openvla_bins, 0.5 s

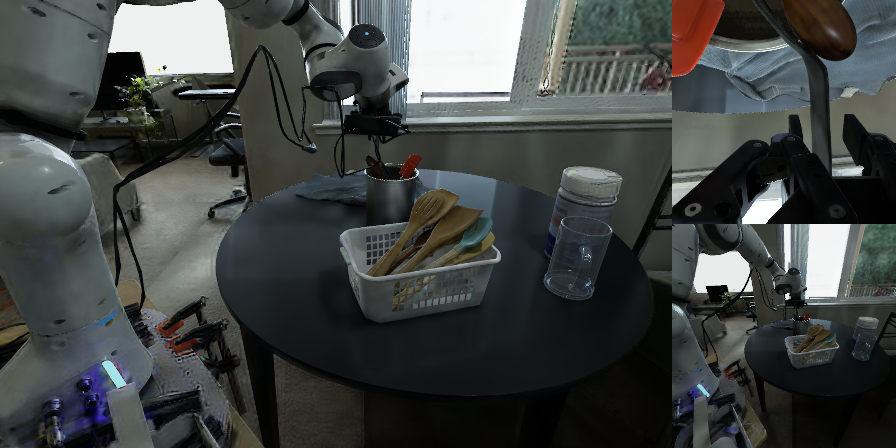R 115 -247 1043, 16 36 92, -97 -12 22, 36. Camera 499, -3 -89 -46

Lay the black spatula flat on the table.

128 128 128 128 128 128 0
